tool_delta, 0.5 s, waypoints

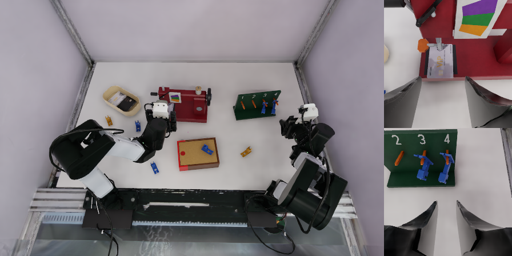R 379 759 444, -11 25 96, 99 0 12, 24. L -128 786 489, 9 25 96, 100 1 -9, 64. Camera 874, -1 88 48, 100 1 0

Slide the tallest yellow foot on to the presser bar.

R500500500500500500499 L523592462474498508484
